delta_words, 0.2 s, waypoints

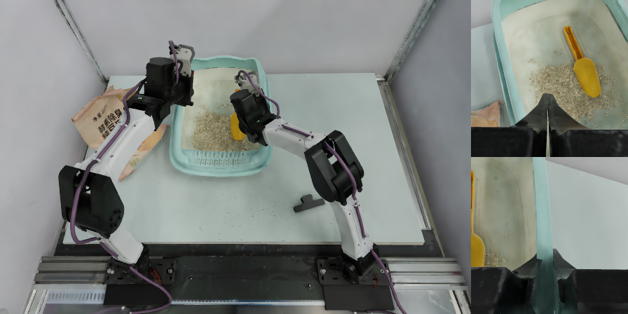R 79 818 685, 26 36 90, 90 -42 -9, 8. L -153 697 647, 29 47 83, 94 0 -33, 0. Camera 949, -2 86 51, 100 3 0

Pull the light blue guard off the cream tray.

R left 16 down 1 away 4 tipaway 1 tipleft 3 close 8 L up 1 tipaway 1
